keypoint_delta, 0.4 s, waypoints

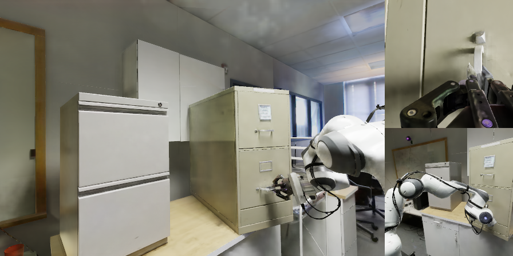R 411 316 1015, -69 32 65, -12 -94 32, 12. Camera 536, 0 -2 100, 100 2 0

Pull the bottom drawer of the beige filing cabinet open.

R514496462498488504501509497
